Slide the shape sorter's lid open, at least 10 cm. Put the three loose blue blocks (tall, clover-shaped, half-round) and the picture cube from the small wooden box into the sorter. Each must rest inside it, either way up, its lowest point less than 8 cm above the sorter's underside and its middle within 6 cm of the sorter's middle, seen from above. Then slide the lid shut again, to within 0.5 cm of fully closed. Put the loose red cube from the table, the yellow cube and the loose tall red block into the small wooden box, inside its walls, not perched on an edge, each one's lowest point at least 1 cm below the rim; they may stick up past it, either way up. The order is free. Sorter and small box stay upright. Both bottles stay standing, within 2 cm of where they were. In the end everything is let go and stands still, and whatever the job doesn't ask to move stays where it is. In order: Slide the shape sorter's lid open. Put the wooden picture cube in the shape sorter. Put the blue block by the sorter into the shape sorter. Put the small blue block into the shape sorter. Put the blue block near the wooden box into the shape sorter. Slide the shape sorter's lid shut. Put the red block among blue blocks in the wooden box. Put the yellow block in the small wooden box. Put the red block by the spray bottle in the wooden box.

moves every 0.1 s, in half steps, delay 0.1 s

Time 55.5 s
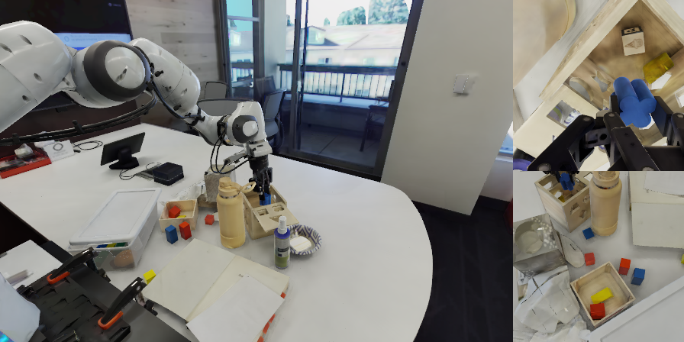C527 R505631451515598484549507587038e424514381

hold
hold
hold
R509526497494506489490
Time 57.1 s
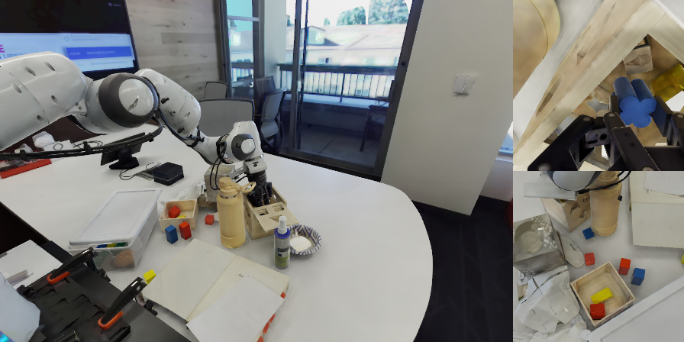C527 R505647451521596479555507583038e423528383

R511512496
R511508498
R511502498
R508500499
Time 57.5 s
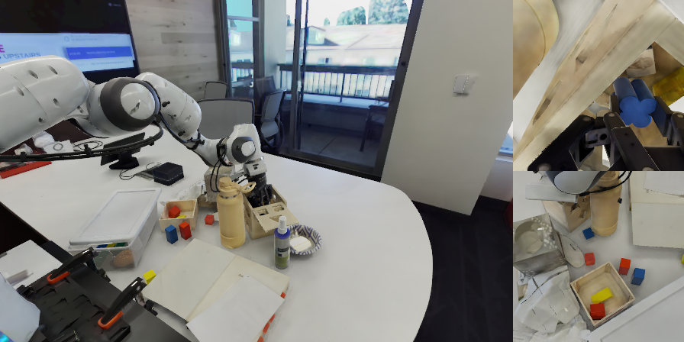C527 R505649450521595478555507583038e423530383

R508500499
R508500499
R508500499
R506500499
hold
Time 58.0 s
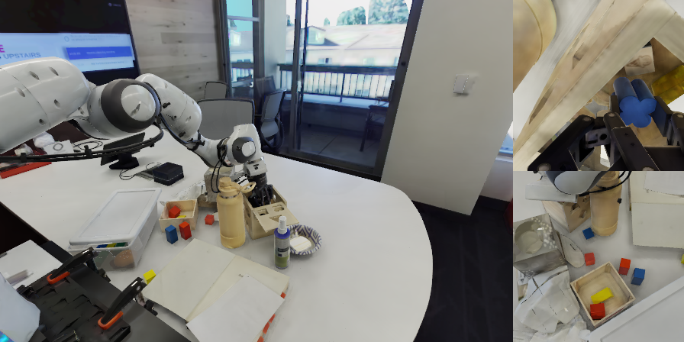C527 R506650450522595478554506584038e423531383

hold
hold
hold
R496498499
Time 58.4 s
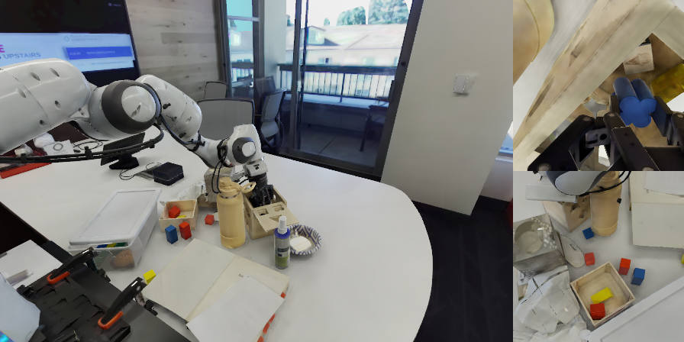C527 R507650450523595478554506584038e423532383

R496498499
R496498497
R496498497
R496498497
R496500497
R496500497498500502514
R496500497498500502510
R496498497500500502510
hold
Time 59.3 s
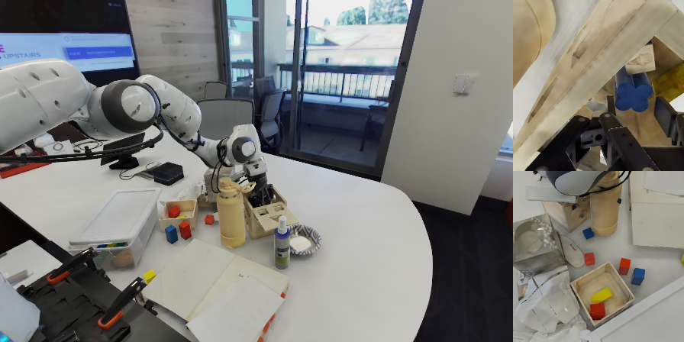C527 R506650450523595477554507584046e423532383

hold
hold
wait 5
R495454495500500502500
R492412490497500504500
